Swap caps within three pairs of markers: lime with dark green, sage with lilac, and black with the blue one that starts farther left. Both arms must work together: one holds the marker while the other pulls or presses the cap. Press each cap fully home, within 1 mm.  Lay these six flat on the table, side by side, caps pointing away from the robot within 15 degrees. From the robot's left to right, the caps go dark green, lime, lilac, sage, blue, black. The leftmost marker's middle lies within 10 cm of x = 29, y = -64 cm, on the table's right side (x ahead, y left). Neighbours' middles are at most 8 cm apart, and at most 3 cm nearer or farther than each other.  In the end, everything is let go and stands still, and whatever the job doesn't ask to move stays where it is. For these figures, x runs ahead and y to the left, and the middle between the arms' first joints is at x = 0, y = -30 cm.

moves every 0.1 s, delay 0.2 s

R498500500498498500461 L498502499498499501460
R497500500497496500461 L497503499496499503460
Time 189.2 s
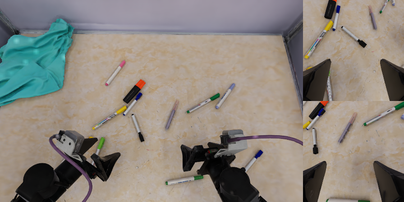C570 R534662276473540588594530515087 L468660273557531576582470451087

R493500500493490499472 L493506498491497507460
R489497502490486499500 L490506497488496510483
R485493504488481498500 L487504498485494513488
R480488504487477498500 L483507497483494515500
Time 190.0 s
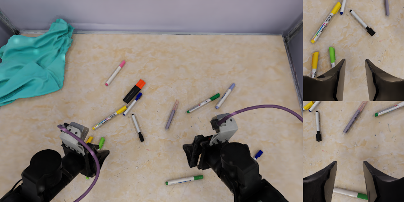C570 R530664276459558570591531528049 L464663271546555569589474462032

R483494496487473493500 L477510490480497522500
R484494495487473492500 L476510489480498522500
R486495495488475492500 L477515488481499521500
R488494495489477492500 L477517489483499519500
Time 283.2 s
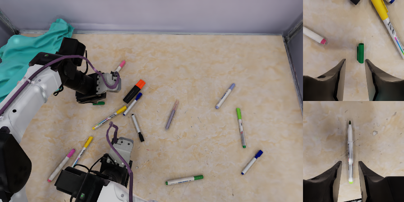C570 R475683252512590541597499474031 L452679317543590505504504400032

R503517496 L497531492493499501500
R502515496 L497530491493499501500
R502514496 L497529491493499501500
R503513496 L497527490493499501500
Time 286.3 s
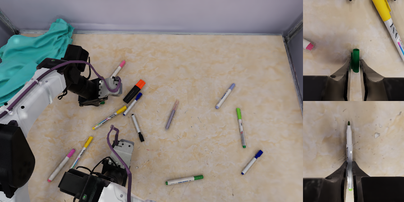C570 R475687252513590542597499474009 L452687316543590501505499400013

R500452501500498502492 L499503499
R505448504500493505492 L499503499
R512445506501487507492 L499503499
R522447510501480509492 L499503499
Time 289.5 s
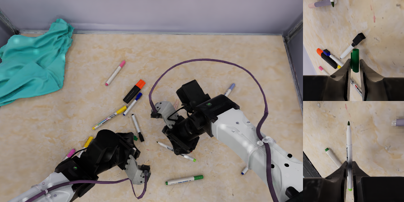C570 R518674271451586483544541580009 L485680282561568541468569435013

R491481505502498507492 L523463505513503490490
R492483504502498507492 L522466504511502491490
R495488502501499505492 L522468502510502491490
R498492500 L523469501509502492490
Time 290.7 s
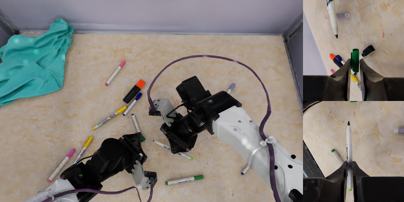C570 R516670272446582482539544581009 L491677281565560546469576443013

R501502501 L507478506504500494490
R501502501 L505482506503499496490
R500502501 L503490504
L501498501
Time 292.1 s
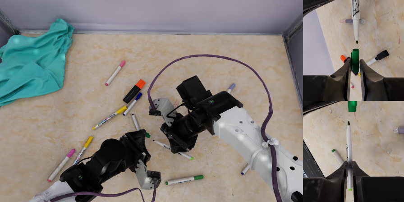C570 R516669272446582482539544581009 L495670283569554548474581447013

hold
L500501499500500499490
L501501499500500498490
L503501497499501496490
L504501496498501495490
L504501495498501495490
L504503493497501495490
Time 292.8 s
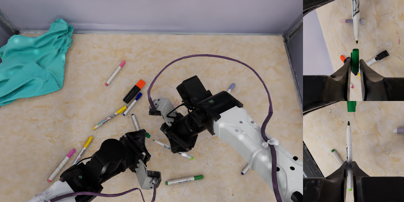C570 R516669272446582482539543581009 L495669283569554548475581447013

L504504493497502496490
L503505493498502497490
L502505493498503498490
L502506493498503499490
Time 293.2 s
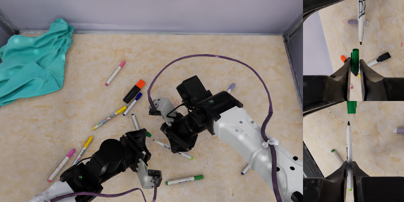C570 R516669272446582482539543581009 L496668283570552549478581446013

L502506493498503499490
L501505494
L501504496
L501502498
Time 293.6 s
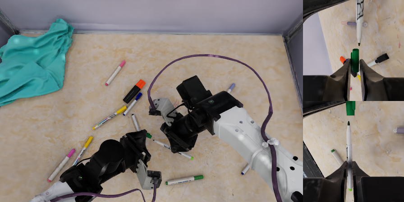C570 R516669272446582482539543581009 L496669282571552548478581445013

hold
hold
hold
hold
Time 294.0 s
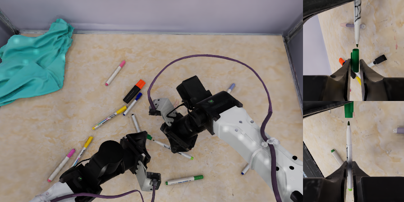C570 R516669272446582482539543581009 L496669281573551546478581445013

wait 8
L501500499
L502500498
L504500496500501500490
L504500496500501500490
L502500498
L502500498
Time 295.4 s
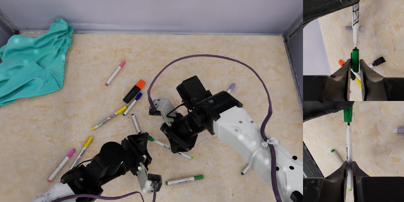C570 R516669272446582482539543581009 L497670280573551545477581445013

L502500498500501500490
L502500498
L501500499
L501500499
L502500499
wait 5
L503499498
L506499497501500501490
L511499496
L515499496501499502490
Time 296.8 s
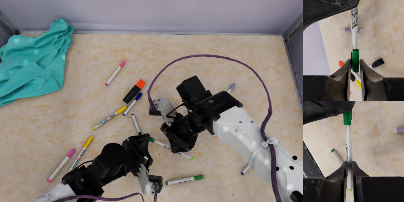C570 R516669272446582482539544581009 L498670279573551544477581445013

R498500502 L517499497
R498500503 L515498497499499501490
R498500503 L509499500
R498499503502500503492 L509498499499501500490
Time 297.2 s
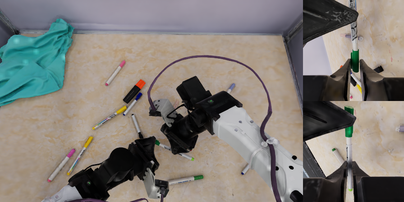C570 R516670271447583481540544581009 L503670277574551544475581447013

R497499502502501503492 L512497497499502499490
R496499502502501504492 L514497496498503498490
R496497502502501504492 L514495496499504497490
R495495503503501505492 L516493496499504496490
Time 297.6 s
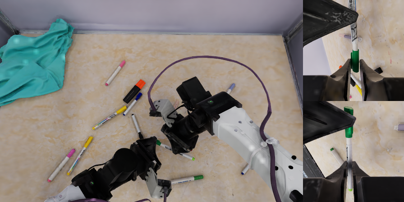C570 R517670271448583482540543581009 L503671277573552545475581446013

R495493503503500505492 L518491495499505496490
R495493503503500505492 L518490495499505495490
R495491503503500505492 L517489495500505495490
R494492502502500504492 L516489494500505495490
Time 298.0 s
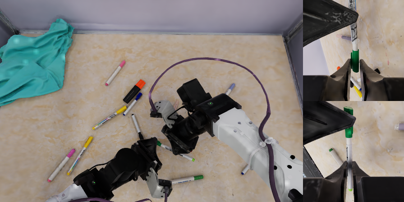C570 R517672271448583482541543580009 L504672277572554544474580445013

R494494501502500504492 L515491494499505496490
R495496501501499503492 L514493493499505497490
R497497499 L512496493498505498490
R497498499 L512496492498505498490
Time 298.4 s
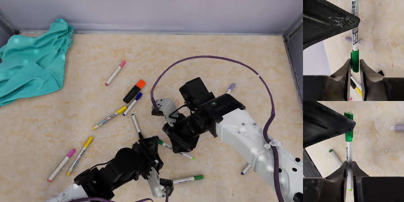C570 R517671272445582485541542581009 L505671278574551545476581447013

R497498499 L511496493498505498490
R497498499 L510496493499504498490
R498498499 L507497495499503498490
R498498499 L507497495499503498490
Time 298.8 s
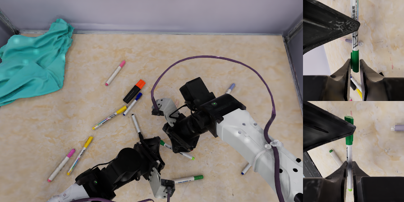C570 R517670272445582485541543581009 L506671277574552543475581446013

R497498500 L506497496499503498490
R497498500 L506497496500503498490
R497498500 L506497496500503498490
R497498500 L506497496500503498490
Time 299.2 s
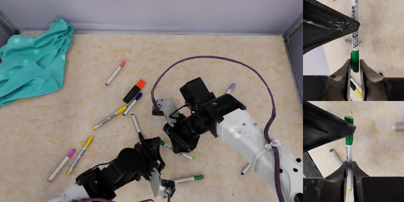C570 R517670272445582484541543580009 L506671277574552543475580446013

R497498500 L506497497500503498490
R497498500 L506497497500503498490
R497498501 L506497497500503498490
R497499500 L506497497500503498490
R497499501 L506497497500503498490
R497499501 L506497497500503498490
R497498501 L503497498500501499490
R497498501500499500492 L500496499501500500490
R497498501499498499492 L496497500501498501490
R497498502 L493496502502496502490
R497498502 L493496502502496502520
R496500502 L492498502502496503520
R496501502 L492500502501496503517
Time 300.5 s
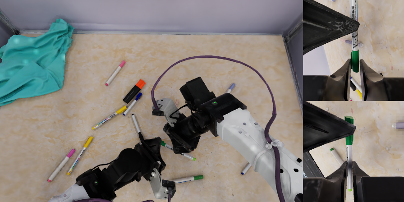C570 R517670272446582484541543580009 L507670276574552543475580446014

R509510498498500493492 L484500511502492504500
R516515497496502490492 L479501516502490504500
R516514497496502491492 L480501517502490504500
R516511497497502491492 L480500517503490503500
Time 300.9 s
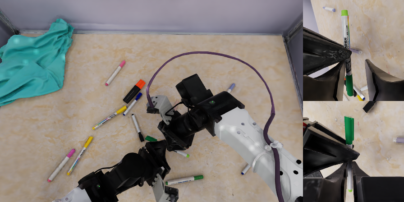C570 R512666273440578484535544583009 L510670272577551538473580447032

R515508496498502492492 L483498516503491503500
R512506495498501493492 L485496515504491502500
R509504496498501495492 L483493509504493502500
R507503496498501497492 L483491502503495501500
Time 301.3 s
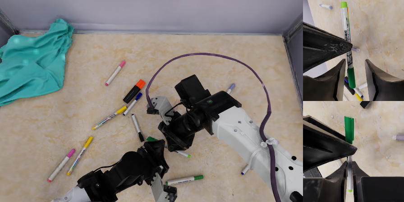C570 R513669273443581483537543582009 L508671273575553539472579445032

R504502497 L481491496502497501500
R502501498 L481494492
R505500500500503500492 L487502491497497503500
R509499502501505500492 L494508492495496505500
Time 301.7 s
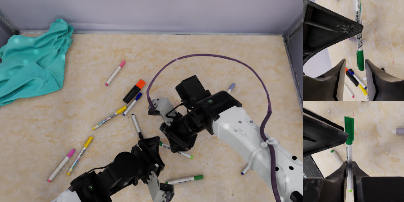C570 R515669272446583483539542582009 L505665275574551544476581447032

R520497506504512498492 L502513489490493507500
R528495511506517498492 L509513486486491509500
R534490516510522497492 L518507482483489509500
R535487522513525497492 L519510481480486510500
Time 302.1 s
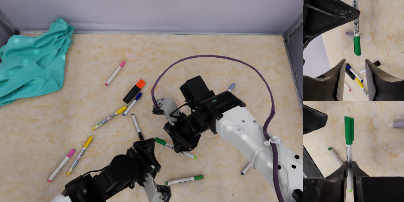C570 R520671272448584484544542579009 L502665272570555545476578442032

R536490523513527496492 L514517479477484512500
R536493524512527496492 L510522478475483513500
R537496525511528495492 L508522477474483513500
R537497526511528494492 L508521476474483512500
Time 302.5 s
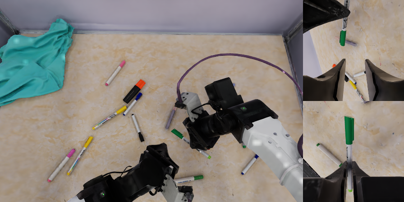C570 R532668276451587504563533570009 L511662268563565542479567428032

R538497525511528494492 L509520474475483511500
R538496525511528493492 L509520472475484510500
R539497526511528493492 L510520472474484509500
R540498526511528492492 L511520472474484508500
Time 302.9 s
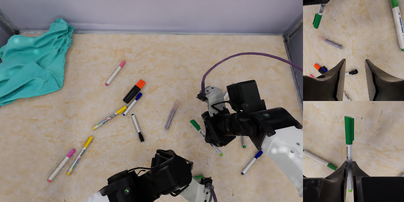C570 R544668281461590521582523553009 L516663263553577534488547413032

R541502526510528491492 L512523471474485507500
R541505526510528491492 L514526467473486506500
R540511526510528491492 L514531466473487505500
R540517526510527491492 L514533467474488503500
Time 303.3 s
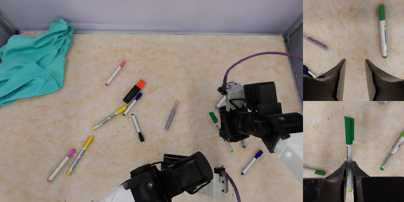C570 R557670286476591533594513532009 L521665259545585526502528404032

R528514521508521493492 L510528474481492503500
R522520520507517494492 L508523477485494502500
R518526519507514495492 L509519481488496501500
R513530515506511497492 L509515485491498501500
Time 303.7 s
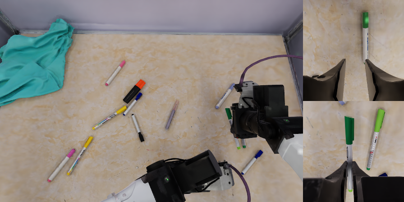C570 R567674290492591541599504511009 L524671253541590514514509401032

R510530513506508498492 L508513487493500501500
R505522514507506499492 L506512489495501501500
R503517515508504499492 L505510490496502501500
R502511515507504499492 L505510491497502502500
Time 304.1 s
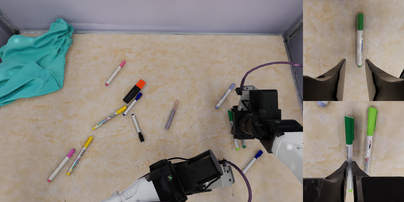C570 R570683291498592540600500504009 L525673251541591510518503402032

R502508512506504500492 L505510491497503502500
R502506508504503500492 L504509492498502502500
R501506505503503500492 L501507494
R501505503503503500492 L500502497
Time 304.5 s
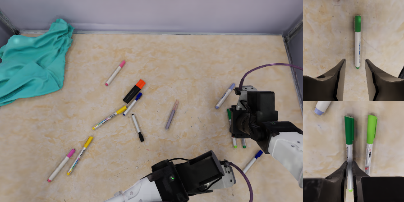C570 R571686293499590544600500503009 L526674250541591508517501402032

R501505503503503500492
R501503503502503500518
R501501502502503500518
R501497502501502499517
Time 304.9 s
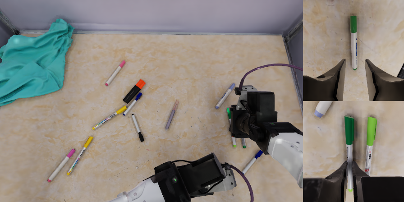C570 R571687294499589545600500502009 L526675248540591507516500401032

R501493502
R501484502
R500474502
R494461502501498501500
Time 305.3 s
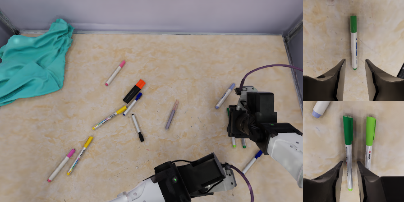C570 R571687294500589545600500501026 L526675248540592507516500401032

R488447505502495502500
R487449509504494502500
R477454506503488504522
R465462500500482506522
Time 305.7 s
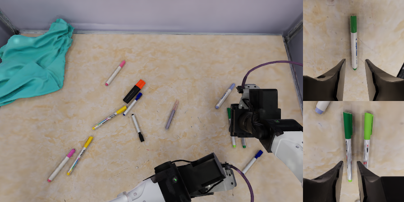C570 R571681293500590543600500501026 L526675248540591507517500401032

R465471499499482506516
R459473500499479507500
R456478500498476507500
R449480500497472508500
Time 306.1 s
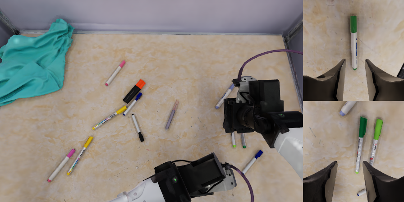C570 R565673294492590542599504512047 L526675248540592507517500401032

R444484500496470509500
R444485498495469509500
R444483496494469509500
R445478496495470509500
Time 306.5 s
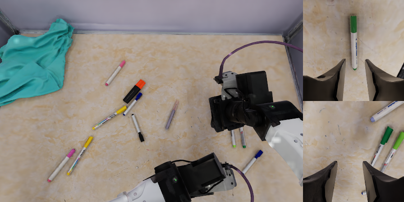C570 R552669295478591535594510533047 L526675248540592507517500401032

R449477496495472508500
R459480493495477507500
R465482492495480506500
R471485491495483505500
